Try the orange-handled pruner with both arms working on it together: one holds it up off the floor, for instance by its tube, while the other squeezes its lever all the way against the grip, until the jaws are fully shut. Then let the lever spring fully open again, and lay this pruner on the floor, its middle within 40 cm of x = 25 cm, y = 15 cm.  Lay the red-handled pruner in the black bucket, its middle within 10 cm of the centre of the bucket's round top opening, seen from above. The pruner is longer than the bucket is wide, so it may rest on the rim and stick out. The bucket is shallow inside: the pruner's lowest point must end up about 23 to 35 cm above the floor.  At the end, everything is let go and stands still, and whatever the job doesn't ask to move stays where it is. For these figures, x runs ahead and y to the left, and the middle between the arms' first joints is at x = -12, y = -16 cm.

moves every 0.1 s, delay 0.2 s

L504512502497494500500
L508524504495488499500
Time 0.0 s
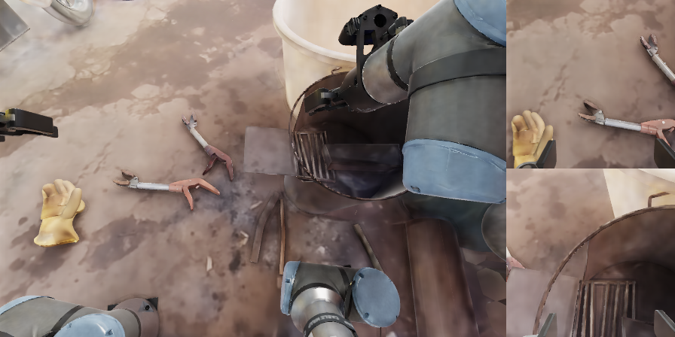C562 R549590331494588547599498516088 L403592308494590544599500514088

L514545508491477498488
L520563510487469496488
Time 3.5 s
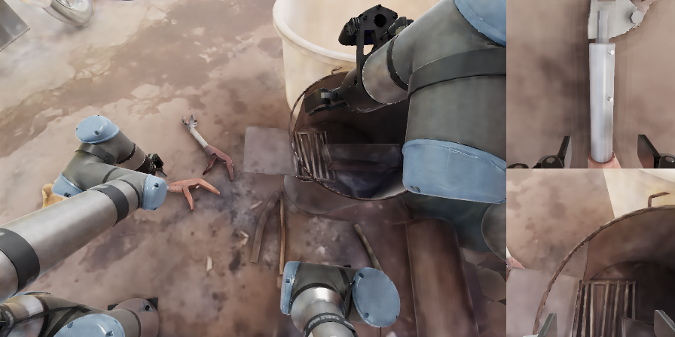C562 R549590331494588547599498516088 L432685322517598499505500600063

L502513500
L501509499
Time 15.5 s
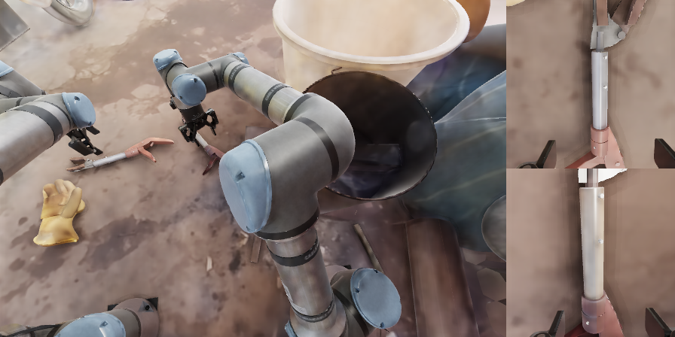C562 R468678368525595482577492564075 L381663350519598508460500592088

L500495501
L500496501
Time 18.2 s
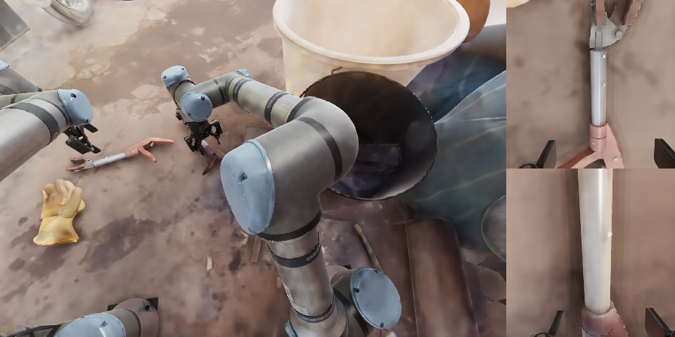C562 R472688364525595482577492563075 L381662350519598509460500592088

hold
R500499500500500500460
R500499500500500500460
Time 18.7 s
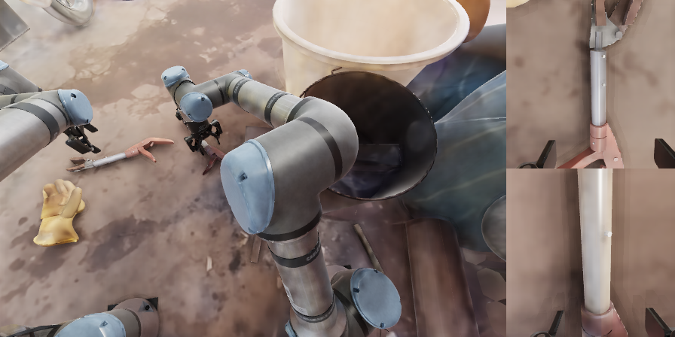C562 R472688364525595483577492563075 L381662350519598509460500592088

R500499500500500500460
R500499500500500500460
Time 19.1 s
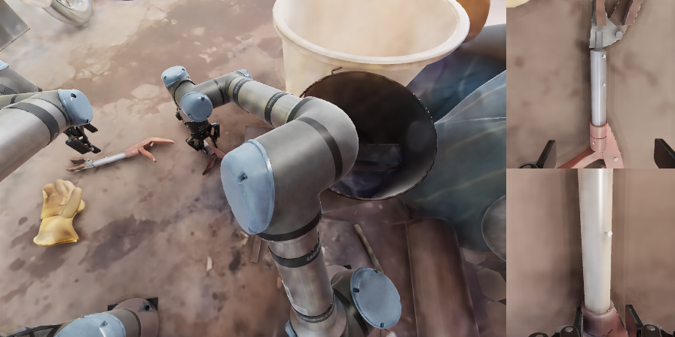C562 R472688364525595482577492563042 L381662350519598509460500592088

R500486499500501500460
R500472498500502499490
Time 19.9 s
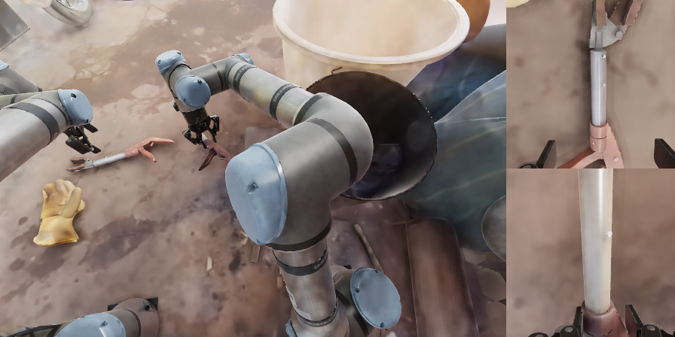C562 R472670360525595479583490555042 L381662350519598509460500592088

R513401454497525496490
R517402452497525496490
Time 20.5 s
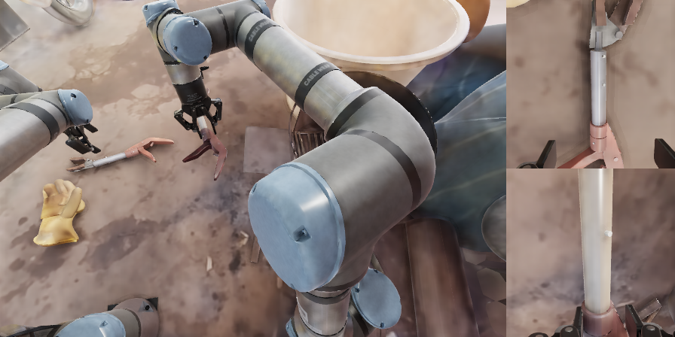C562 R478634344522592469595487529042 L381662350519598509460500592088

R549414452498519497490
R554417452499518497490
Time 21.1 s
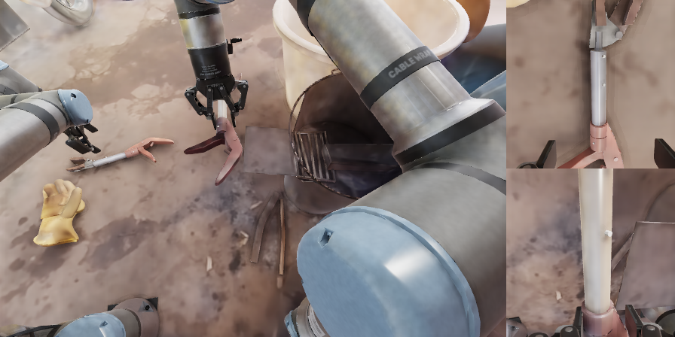C562 R496603327518591463598483506042 L381662350519598509460500592088

R578439455498511497490
R582443457497510498490
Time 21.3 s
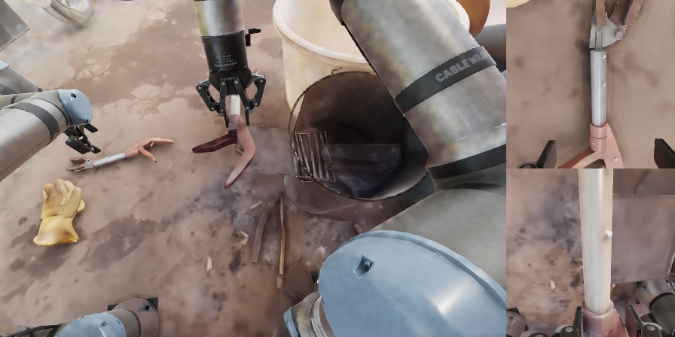C562 R504594322517591461598482501042 L381662350519598509460500592088

R588450459496509498490
R592456461495508498490
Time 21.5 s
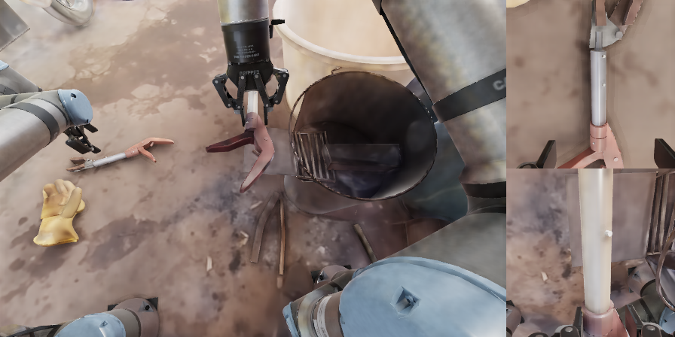C562 R514587317516590460598481496042 L381662350519598509460500592088

R596466465493507498490
R600475469491506498490
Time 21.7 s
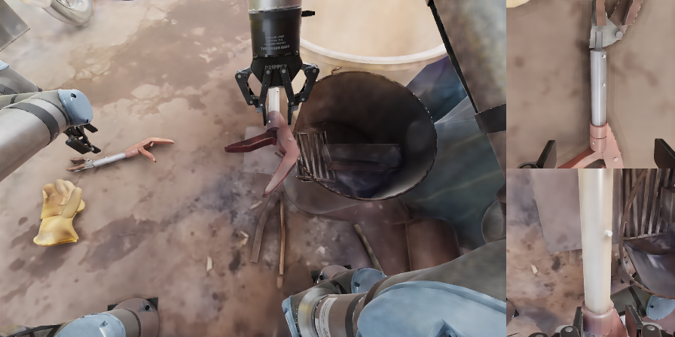C562 R525581312515589458598480493042 L381662350519598509460500592088

R602489476489506498490
R604501481486505498490
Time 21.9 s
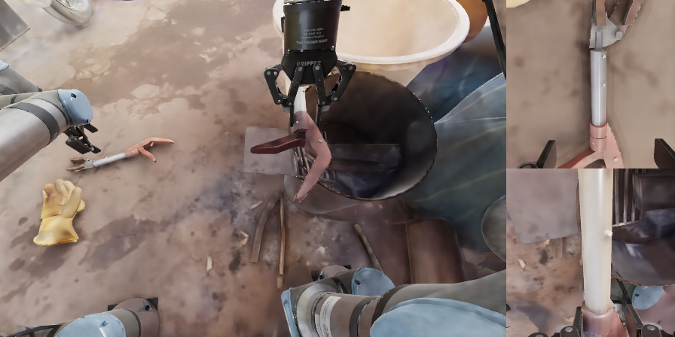C562 R537577308515588455597479491042 L381662350519598509460500592088

R595521487486505498490
R586538491486504499490
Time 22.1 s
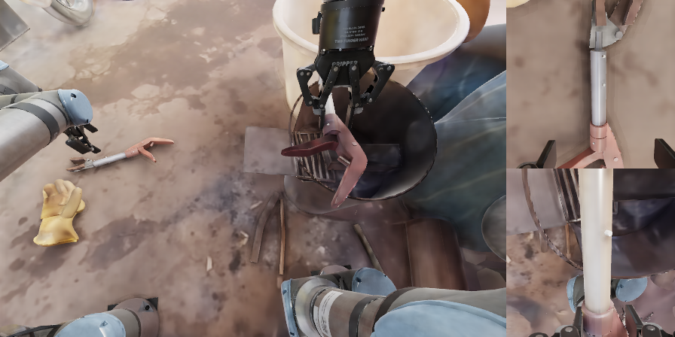C562 R549575305514586451597478489042 L381662350519598509460500592088

R563546494489503499490
R544549497492502500490
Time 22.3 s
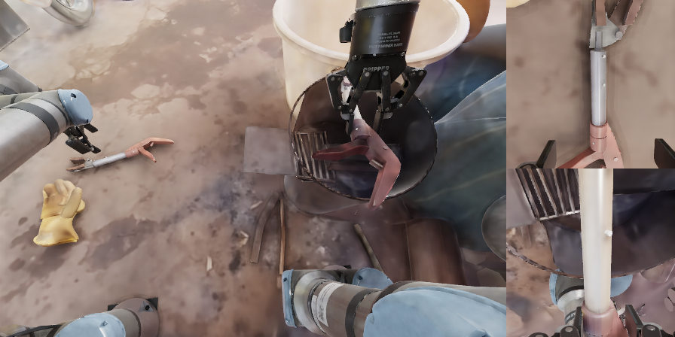C562 R561578304514582445596476489042 L381662350519598509460500592088

R526538498495501500490
R514526499497501500490
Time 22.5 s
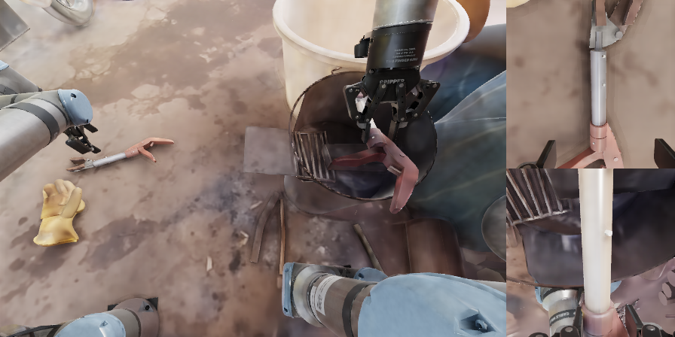C562 R568584304514580441596475489042 L381662350519598509460500592088

R507515500
R503508500
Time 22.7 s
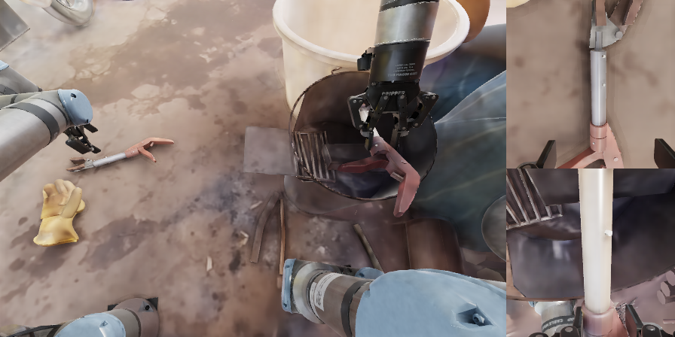C562 R571588303513579440596475489042 L381662350519598509460500592088

R501504500
R501502500
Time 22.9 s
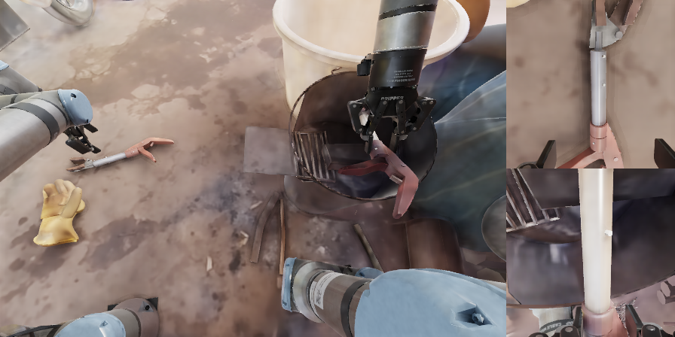C562 R572590303513578439596475489042 L381662350519598509460500592088

hold
hold
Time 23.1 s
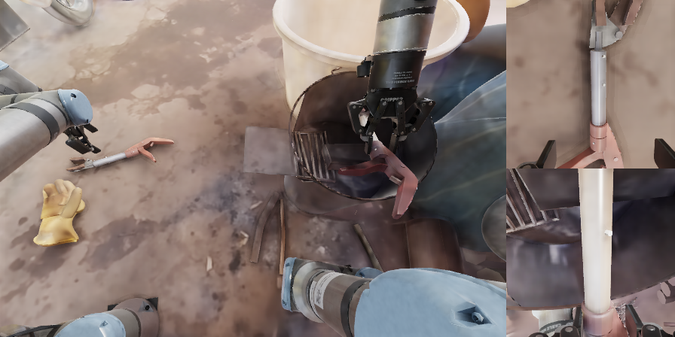C562 R572590303513578439596475489042 L381662350519598509460500592088

hold
hold
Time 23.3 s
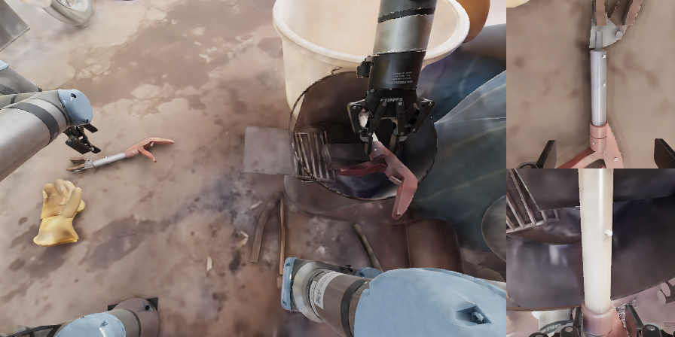C562 R572590303513578439596475489042 L381662350519598509460500592088

hold
R499510500
R498520500
R497533500
R496543500
R496542500
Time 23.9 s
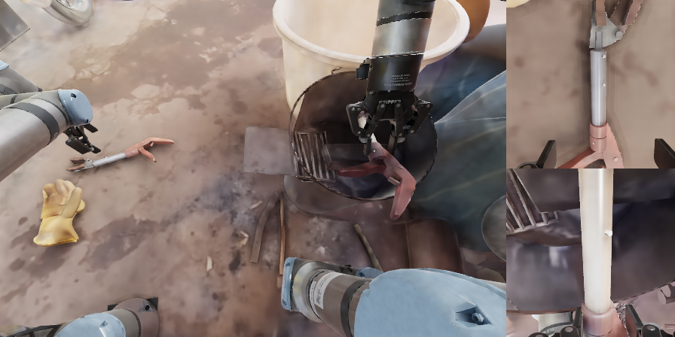C562 R572593303513578439596475489042 L381662350519598509460500592088

R497539500
R498532499
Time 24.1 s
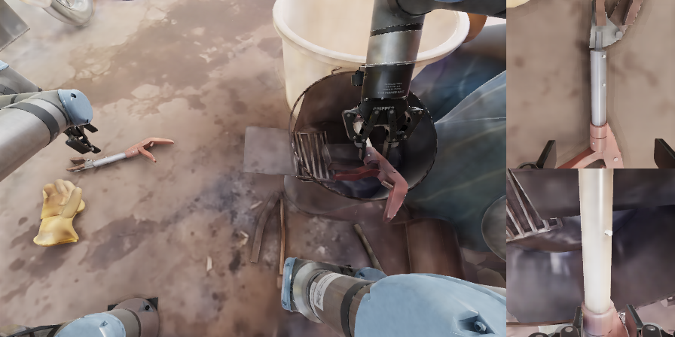C562 R571598303513578439596475489042 L381662350519598509460500592088

R498527499
R498519499500499500514
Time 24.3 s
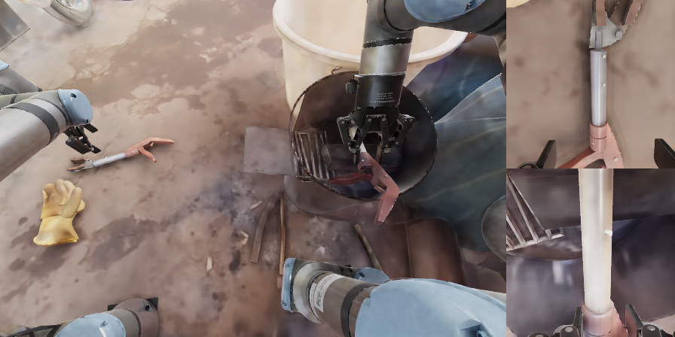C562 R571603303513578439596475489042 L381662350519598509460500592088

R499512500
R499507500500499500528
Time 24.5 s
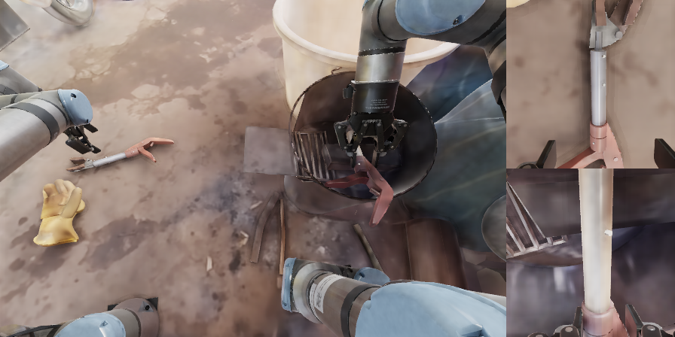C562 R571606303513578439596475489042 L381662350519598509460500592088

R499503500500500500528
R499501500500500500525
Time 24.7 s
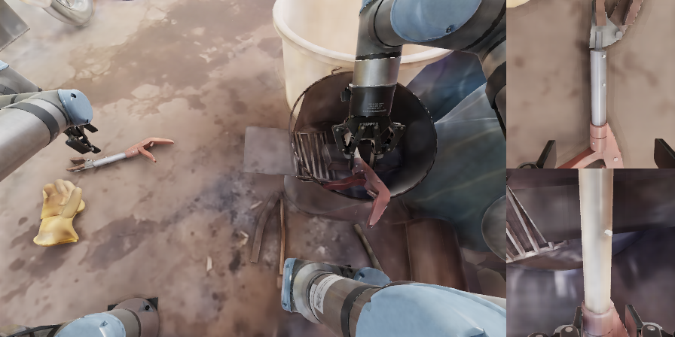C562 R571607303513578439596475489044 L381662350519598509460500592088

R499500500500500500514
R498492504
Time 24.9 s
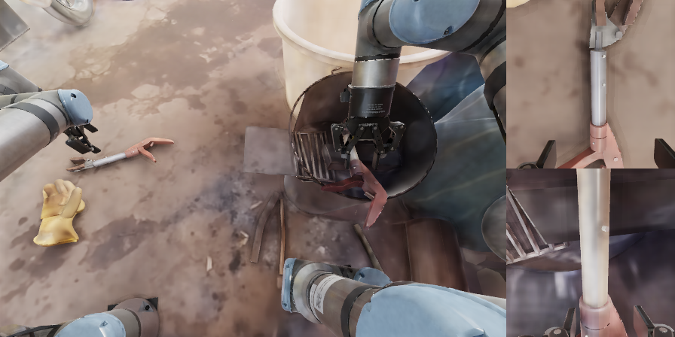C562 R571607303513578439596475489068 L381662350519598509460500592088

R498484509
R497467512
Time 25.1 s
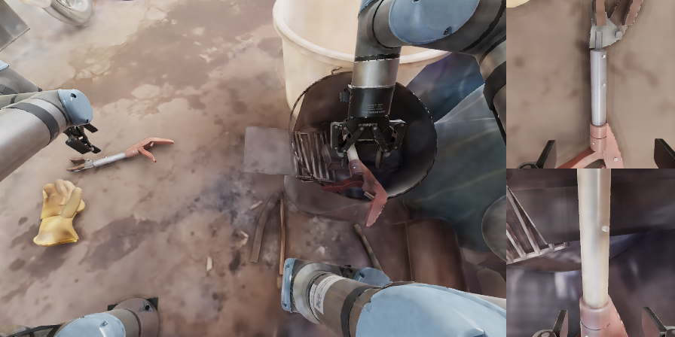C562 R571607303513578439596475489070 L381662350519598509460500592088

R497453513
R498436508500500500508
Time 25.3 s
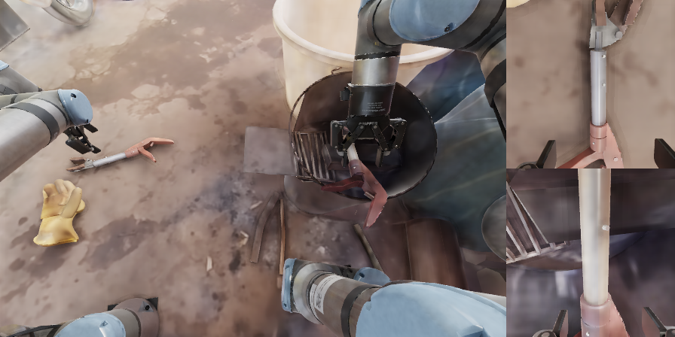C562 R571605304513578439596475489070 L381662350519598509460500592088

R499424503500500500508
R501423496500500500515
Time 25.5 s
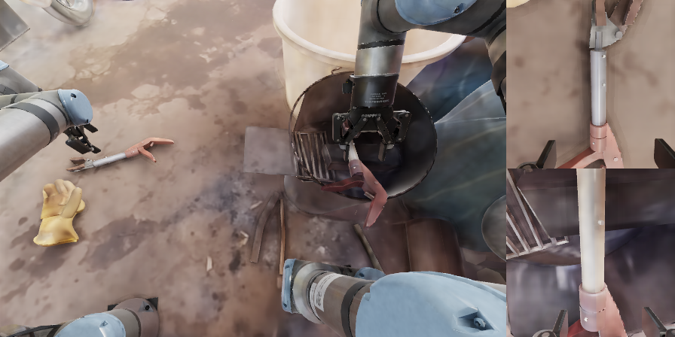C562 R570599306513578439596475489070 L381662350519598509460500592088

R502425491500500500515
R502438490500500501510
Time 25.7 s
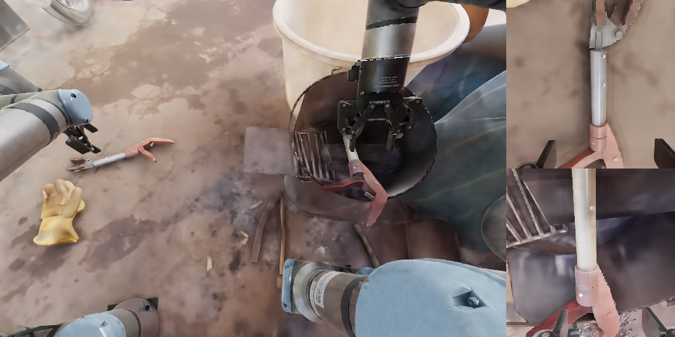C562 R570590306513578439596475489077 L381662350519598509460500592088

R503449490500500500509
R502466492
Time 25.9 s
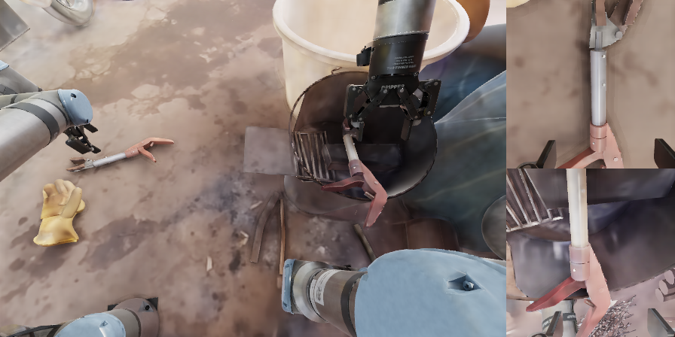C562 R570581305513578439596475489084 L381662350519598509460500592088

R502479495
R501489497
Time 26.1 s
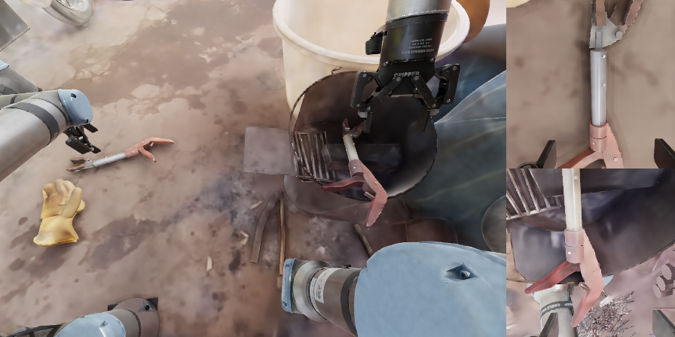C562 R570575304513578439596475489087 L381662350519598509460500592088

R501494499
R501497500
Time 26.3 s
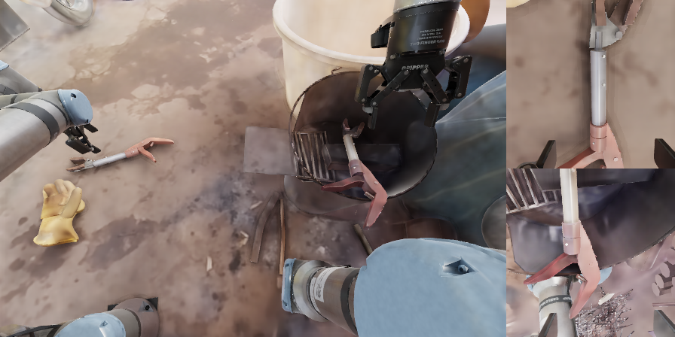C562 R571573303514578439596475489087 L381662350519598509460500592088

hold
hold
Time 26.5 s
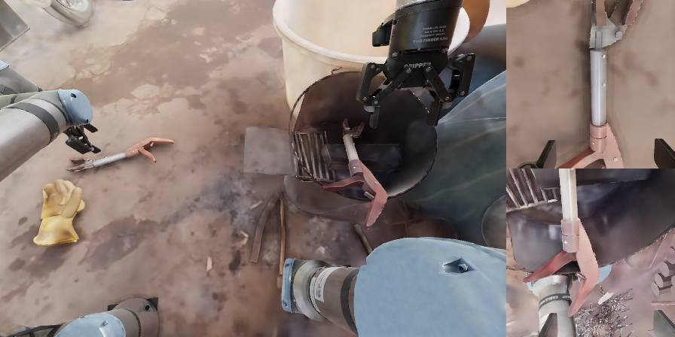C562 R571573303514578439596475489087 L381662350519598509460500592088

hold
hold
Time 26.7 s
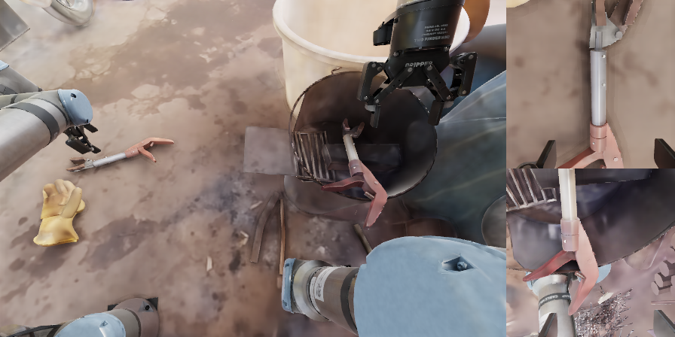C562 R571572303514578439596475489087 L381662350519598509460500592088

hold
hold
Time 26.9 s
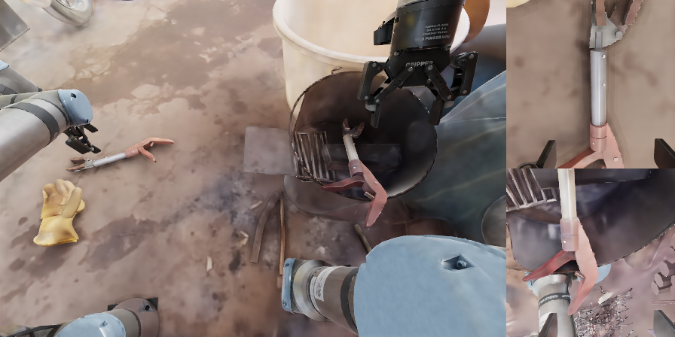C562 R571572303513578439596475489087 L381662350519598509460500592088

hold
hold
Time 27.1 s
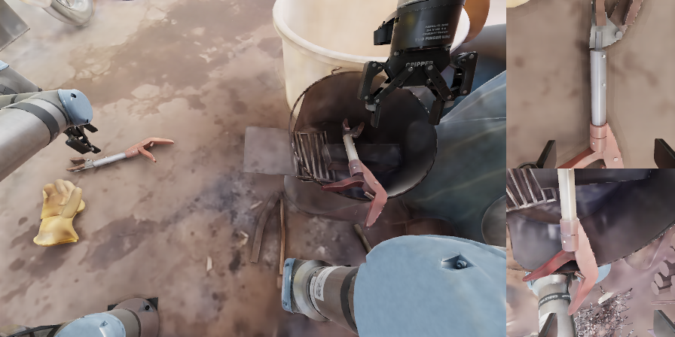C562 R571572303513578439596475489087 L381662350519598509460500592088

hold
hold
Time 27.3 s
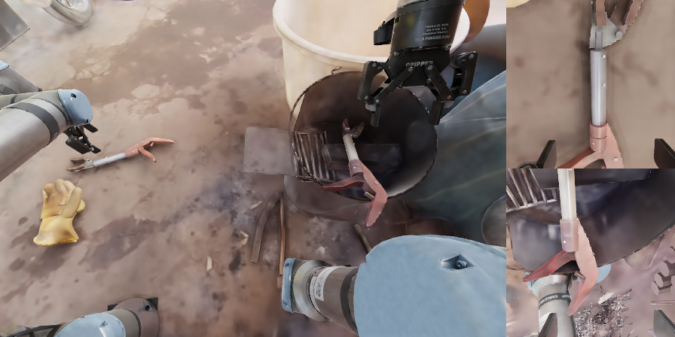C562 R571572303513578439596475489087 L381662350519598509460500592088

hold
hold
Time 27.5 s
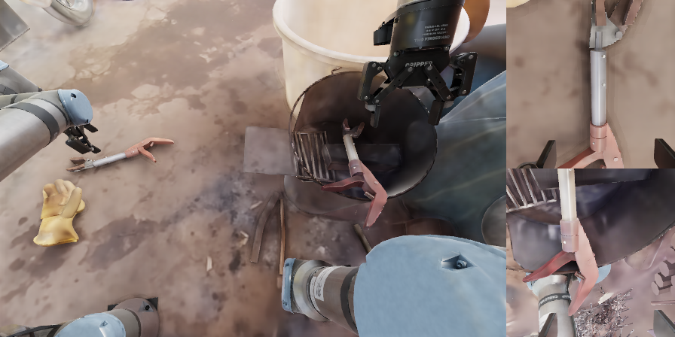C562 R571573304513578439596475489087 L381662350519598509460500592088

hold
hold
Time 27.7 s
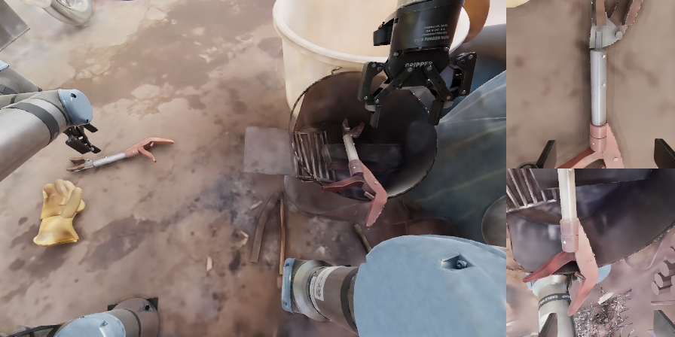C562 R571573304513578439596475489087 L381662350519598509460500592088

hold
hold
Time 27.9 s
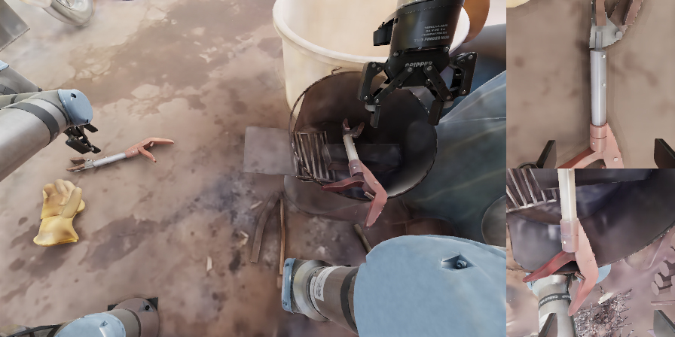C562 R571573304513578439596475489087 L381662350519598509460500592088

done
